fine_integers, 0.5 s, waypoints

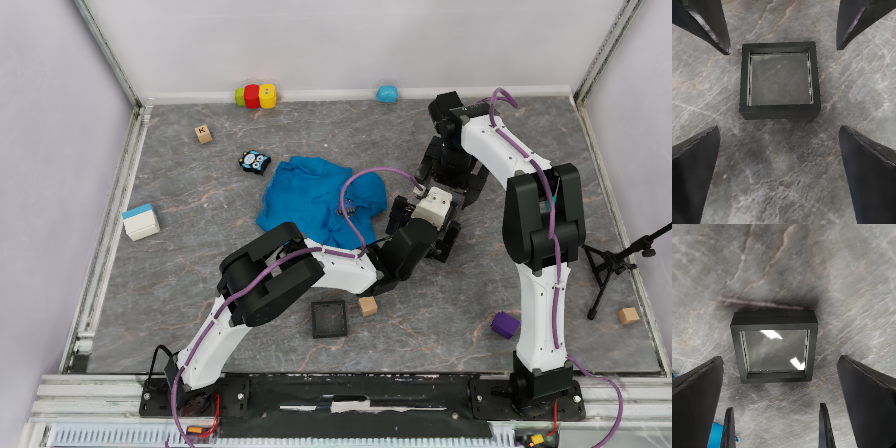R 419 -194 54, 19 -13 -97, -48 -88 2, 85. L 347 -151 48, 82 -46 -34, -49 -87 -1, 85. Camera -167 9 953, 49 3 -87, 1 -100 -3
41884,-19379,5369,29509,-7530,3317,8540,34704,-15052,4765,22813,-6129,16091,8540

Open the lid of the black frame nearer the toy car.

42863,-19363,2991,29525,-7524,3381,8540,36900,-16173,1824,22961,-5961,16156,8540
